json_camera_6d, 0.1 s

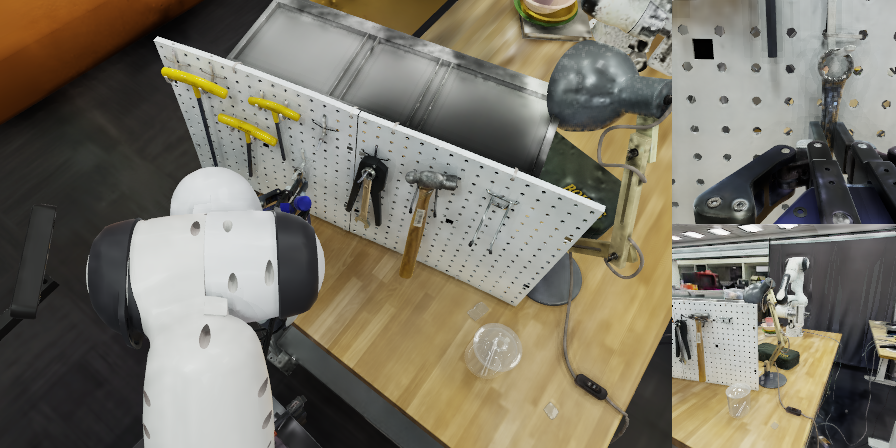R -76 -80 1077, 44 -79 44, 90 38 -21, 12. Camera 1057, 1 -48 -88
{"arm": {"position": [-0.076, -0.080, 1.077], "rotation": [0.002, -0.485, -0.874, 0.899, 0.383, -0.211], "gripper": 0.012}}

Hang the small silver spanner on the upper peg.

{"arm": {"position": [-0.079, -0.077, 1.067], "rotation": [0.009, -0.484, -0.875, 0.897, 0.392, -0.207], "gripper": 0.000}}
